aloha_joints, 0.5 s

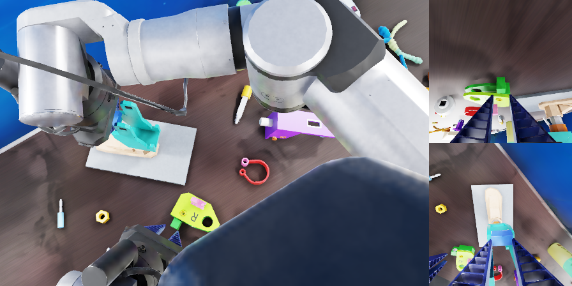R joints -101 -17 80 -57 -86 81 -74, 452 27 185, 17 -2 -99, 74 -66 14, 33. L joints -1 26 -33 -131 24 81 -76, 241 47 53, 22 -36 -91, 85 52 0, 27. Camera 136 6 878, 25 -15 -96, -52 -85 0
[-0.013, 0.460, -0.574, -2.280, 0.426, 1.408, -1.329, 0.26, -1.771, -0.293, 1.394, -1.000, -1.498, 1.420, -1.286, 0.31]

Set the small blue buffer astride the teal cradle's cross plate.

[-0.013, 0.460, -0.574, -2.280, 0.426, 1.408, -1.329, 0.26, -1.733, -0.302, 1.332, -0.885, -1.584, 1.415, -1.434, 0.00]
